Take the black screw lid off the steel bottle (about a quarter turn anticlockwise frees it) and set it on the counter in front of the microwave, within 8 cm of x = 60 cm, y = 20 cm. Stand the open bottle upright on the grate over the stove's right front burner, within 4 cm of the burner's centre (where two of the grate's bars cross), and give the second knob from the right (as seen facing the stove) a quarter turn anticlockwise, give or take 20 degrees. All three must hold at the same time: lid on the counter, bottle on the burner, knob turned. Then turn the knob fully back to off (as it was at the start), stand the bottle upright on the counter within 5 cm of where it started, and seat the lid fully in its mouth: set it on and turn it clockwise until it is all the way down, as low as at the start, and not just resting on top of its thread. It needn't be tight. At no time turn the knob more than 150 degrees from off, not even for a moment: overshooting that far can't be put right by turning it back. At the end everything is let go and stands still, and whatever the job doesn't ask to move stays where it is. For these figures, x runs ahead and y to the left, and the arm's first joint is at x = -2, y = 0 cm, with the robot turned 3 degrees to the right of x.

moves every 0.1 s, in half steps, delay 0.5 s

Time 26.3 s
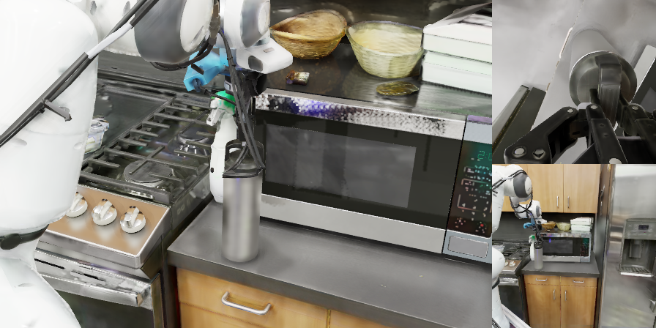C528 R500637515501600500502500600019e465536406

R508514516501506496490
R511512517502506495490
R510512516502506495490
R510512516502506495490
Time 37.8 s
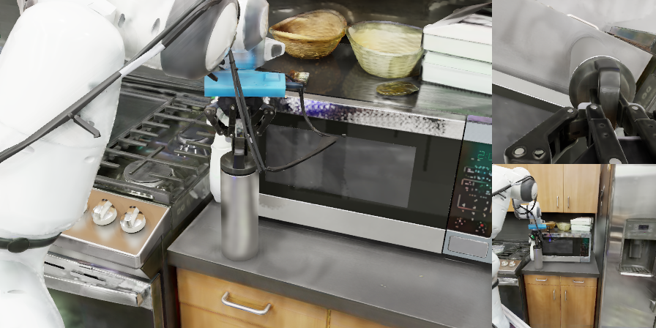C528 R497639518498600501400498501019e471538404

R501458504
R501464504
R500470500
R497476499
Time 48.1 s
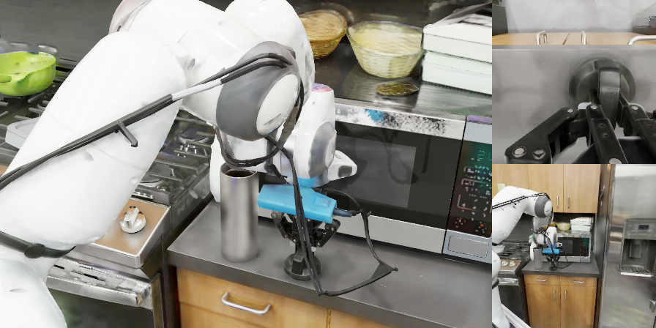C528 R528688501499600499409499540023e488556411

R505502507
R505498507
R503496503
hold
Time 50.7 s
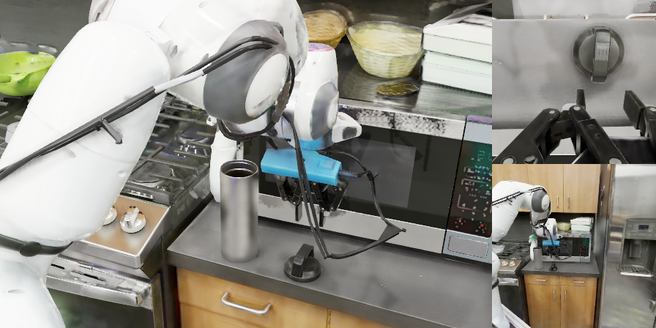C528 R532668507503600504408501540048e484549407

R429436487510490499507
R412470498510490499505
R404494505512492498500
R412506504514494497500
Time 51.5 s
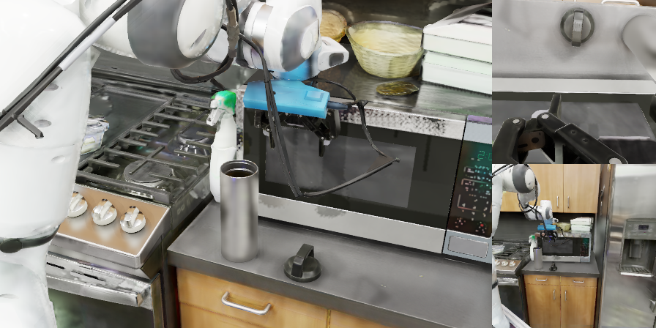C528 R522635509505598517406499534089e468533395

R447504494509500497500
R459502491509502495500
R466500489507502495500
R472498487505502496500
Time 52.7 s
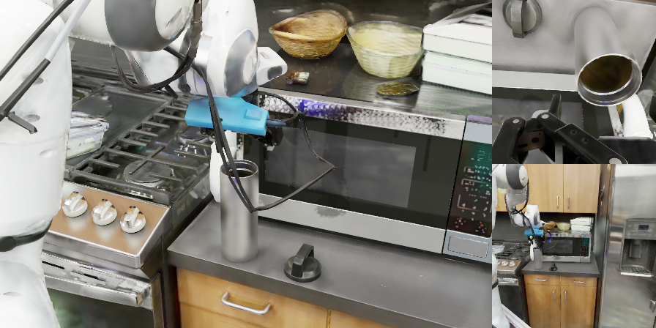C528 R499641517506596528404497528089e462530396

R500490481502502495500
R500492481502502495500
R500492481
R500494483
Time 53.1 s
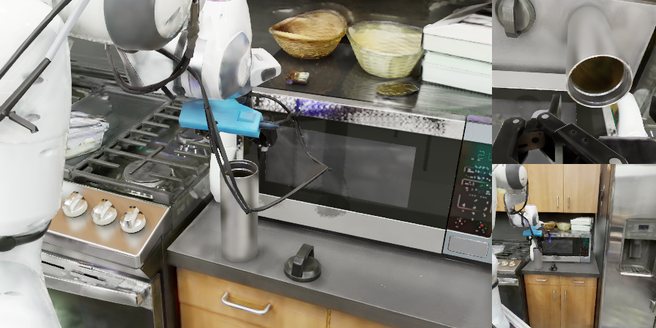C528 R497641518505596529404497528089e461530396

R502496489
R504498494
hold
R499502504
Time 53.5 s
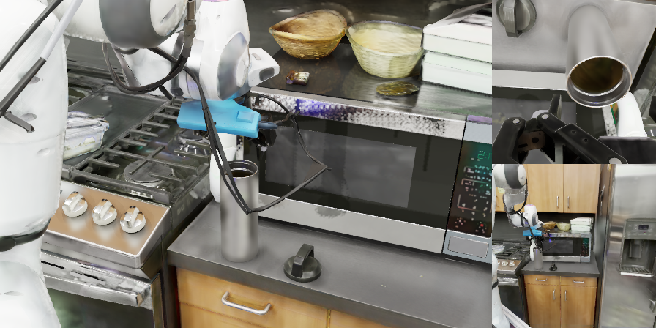C528 R496641517507595529404498528089e460530395

R496502508
R494502508
R494502508
R496502508
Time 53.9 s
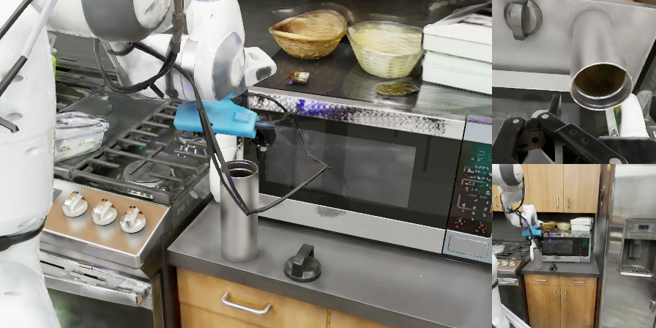C528 R497640514510595529404501529089e457528394

R500502506
R502502506
R502502506
R502502506
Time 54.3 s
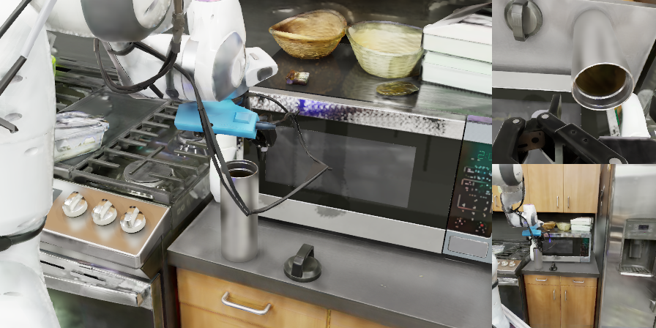C528 R497640514509595529405500530089e457528393

R500502506
R500502506
R500502506
R500502506
R499502504
hold
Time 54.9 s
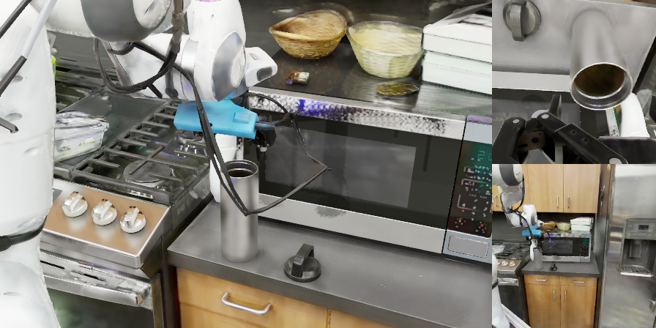C528 R497640514509595530405500530089e457528393

hold
hold
hold
hold
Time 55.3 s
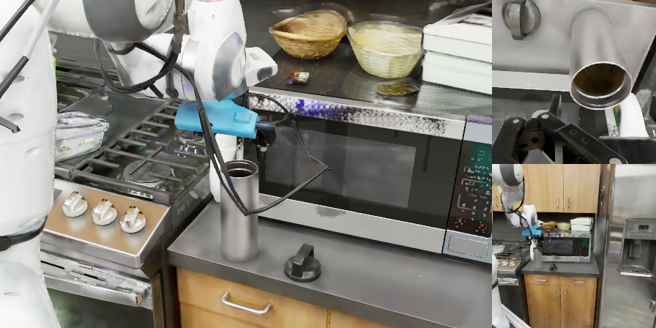C528 R497640515508595530404499529089e458529394

R501512504
R503524509
R505544513
R507554514
R507548514
R507546513
R506538511
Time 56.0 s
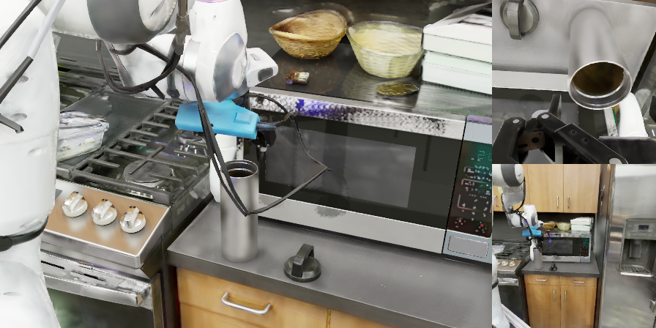C528 R496641515508595530404499529089e459529394

R505532509
R503526508
R502520506500502494500
R504518505500502494500
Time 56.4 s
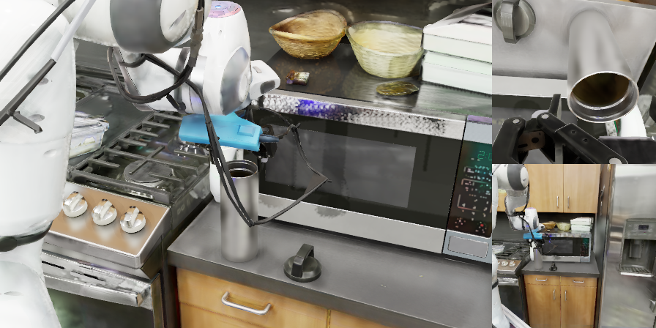C528 R497646516506595530404498528089e463531396

R503518503500502494500
R503520503501504496500
R503522503
R503516503
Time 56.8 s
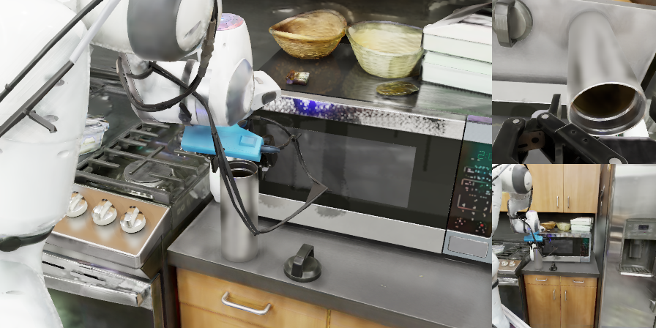C528 R497651517505595530404497528089e466533399

R503512503498504494500
R503506501498504494500
R503504503500504494500
R503504501500502494500
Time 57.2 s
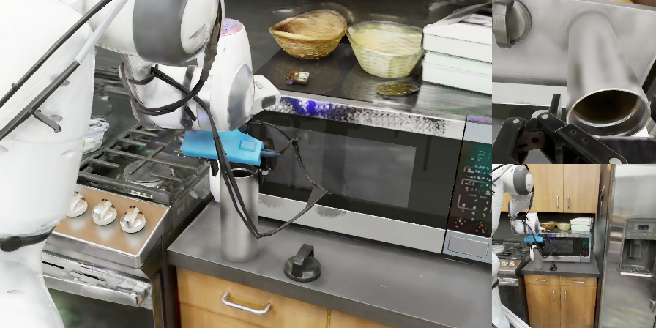C528 R497654517506595530404497527089e467534400

R504504501500502494500
hold
hold
hold
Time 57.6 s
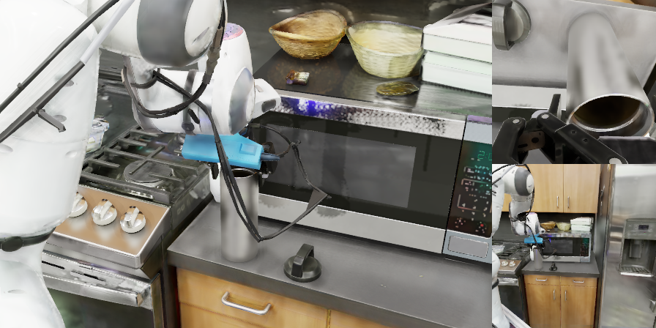C528 R497655517506595530404497527089e468535400

hold
hold
hold
R499498498500500500460
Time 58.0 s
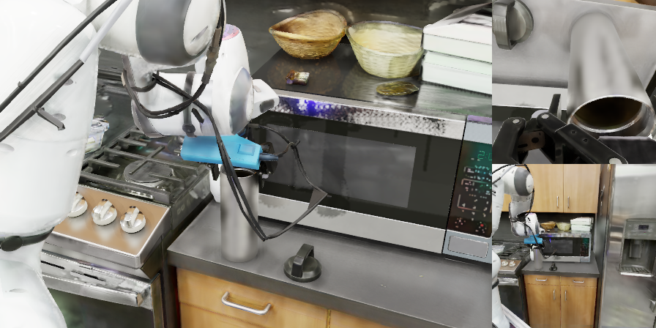C528 R497656517508595530404499528089e467535401

R499498498500500500460
R499498498500500500460
R499498498500500500460
R499498498500500500460
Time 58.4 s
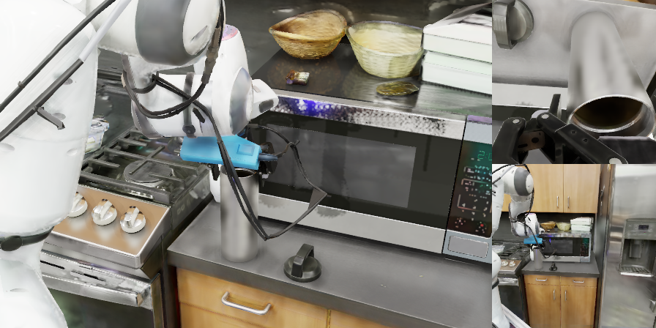C528 R497656518508595530404500528089e467535401

R499498498500500500460
hold
hold
hold
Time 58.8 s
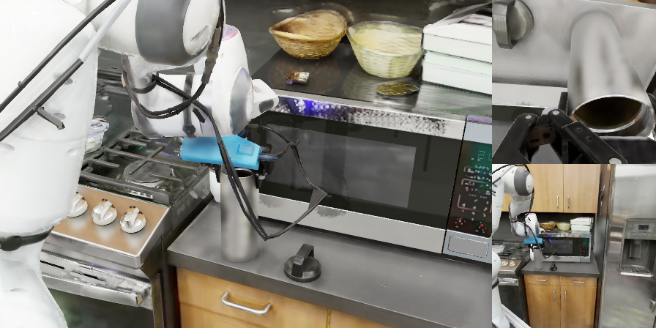C528 R497656518508595530404500528075e467535401

hold
R499482498
R499464498
R499432498500502500490
R501402497
R500364494497502499490
R499340490
R482342496497500497490
R467352501
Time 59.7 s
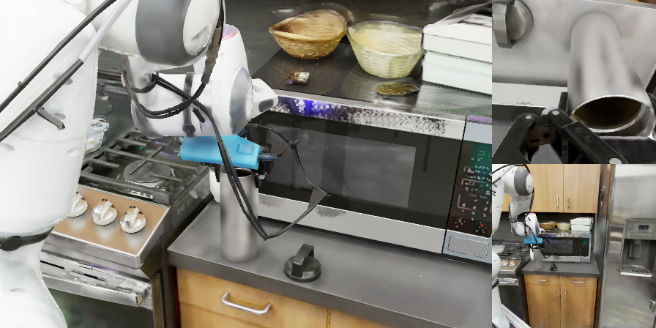C528 R497655518508595530404499528076e466534401

R443388514497500499490
R435422521
R436448523
R448464521
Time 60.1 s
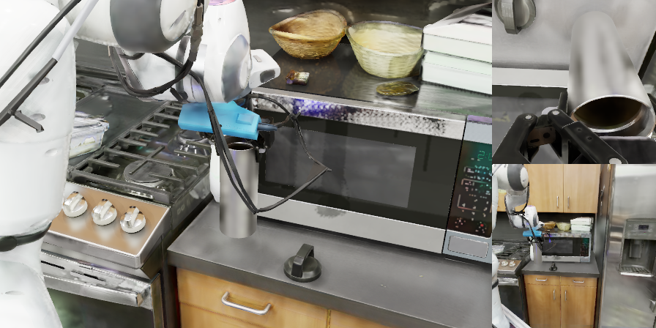C528 R497639519508595530405498531076e461531396

R455472518
R464476517
R467480516
R472482516
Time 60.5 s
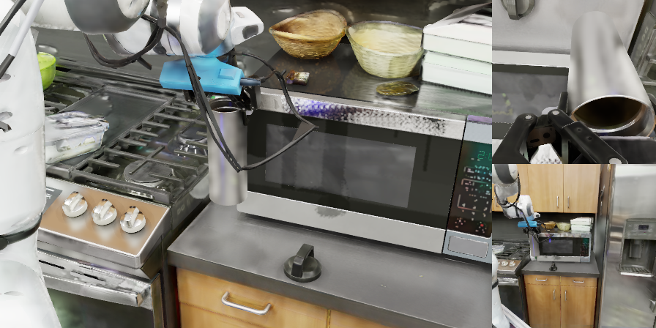C528 R490624522510595530405501531076e453527393

R478484514
R480484516498502501490
R483484517
R481486518
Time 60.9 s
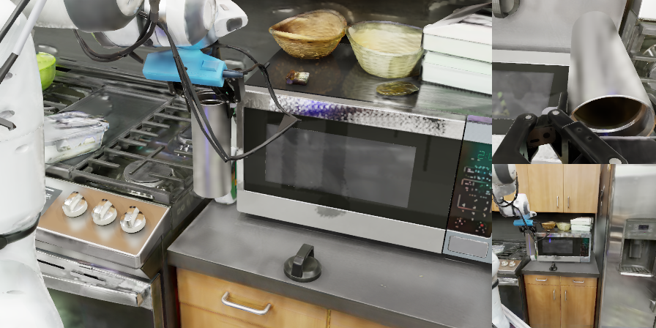C528 R484622524509595530405500531076e451527393

R483488517
R488490515
R494490513
R497490514
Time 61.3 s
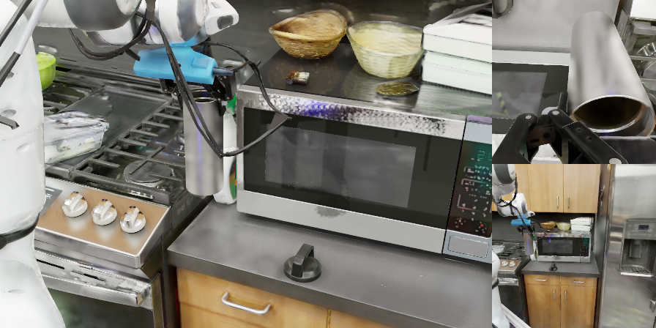C528 R480621526509595529405500532076e451527393

R498490513
R496492512
R497496510
R498500505
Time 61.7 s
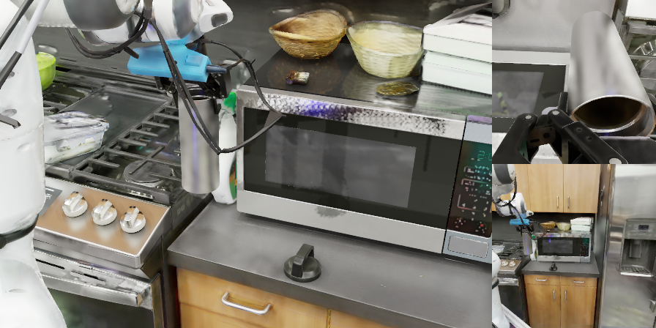C528 R478620526510595529405500532076e451527394

hold
hold
hold
hold
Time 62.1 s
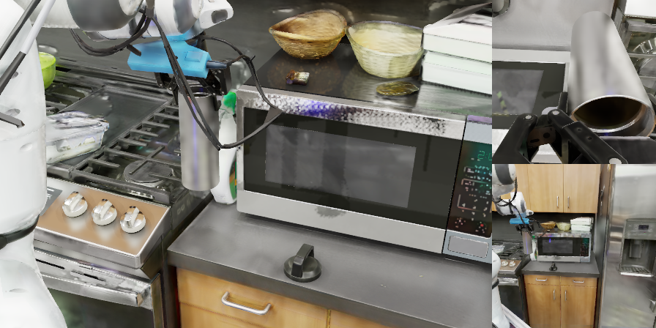C528 R478619527510595529405500532076e451527394

hold
R484500510
R469500522502498499490
R448500540500494500490
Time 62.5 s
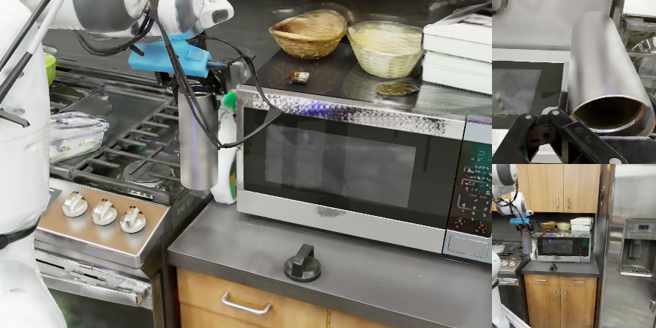C528 R478619528509595529405499532076e452528395

R432500554501492502490
R449502546501494502490
R449504552501494504490
R447504555501494502490
R444504558499492503490
R438504569499492503490
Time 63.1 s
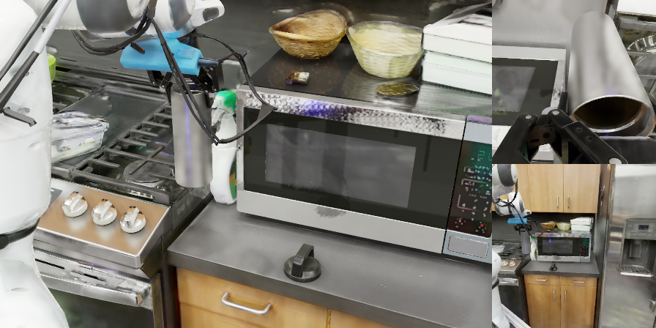C528 R473619531510595529405501531076e452528396

R438504575499492503490
R440506581501492502490
R446508587501490502490
R450510592501490502490
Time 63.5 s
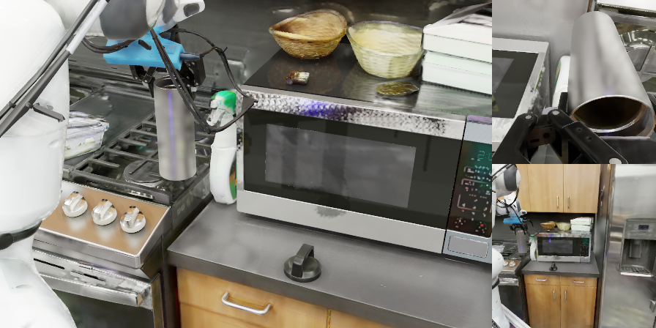C528 R464619538509595530404500528076e455531401

R455510593499490503490
R460510597499492504490
R464510602499492504490
R475508583501492502490
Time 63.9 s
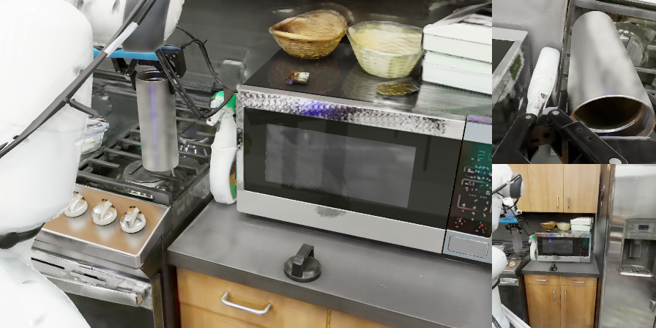C528 R455619546508595530403501524076e457535408

R477512578501492502490
R481514571501490502490
R485508552500490500490
R486514545500490500490
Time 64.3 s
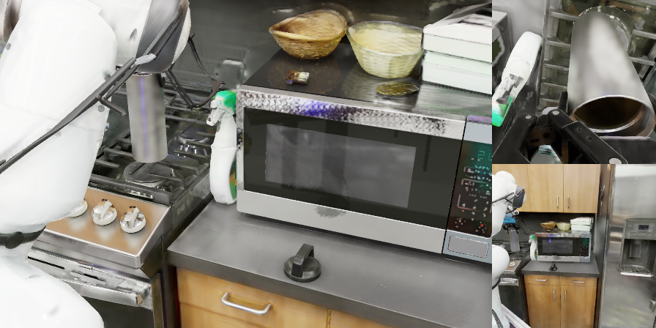C528 R448620558507595530402501520076e458544419

R486518537502490499490
R489514527502490499490
R490518520502490499490
R491516516502490499490
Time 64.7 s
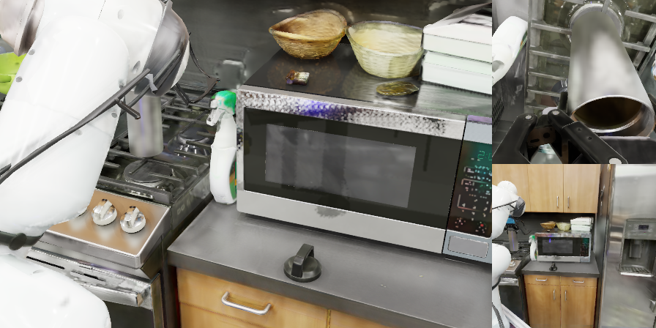C528 R445623570505595530402499519076e456554430

R491516512501490497490
R491514512501490497490
R491508512504490499490
R491506512504490499490
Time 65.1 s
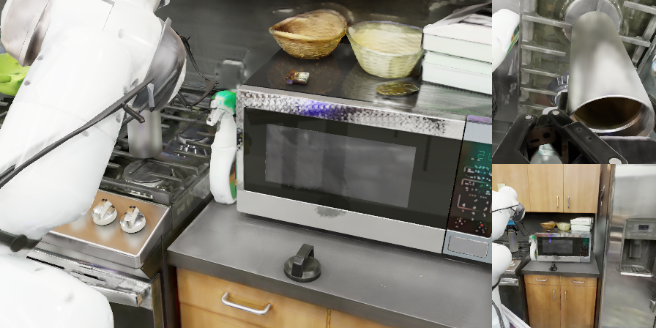C528 R444626574505595529402499519076e455560434

R491508512504492499490
R491510510504492499490
R491508510504492499490
R491508510504492499490
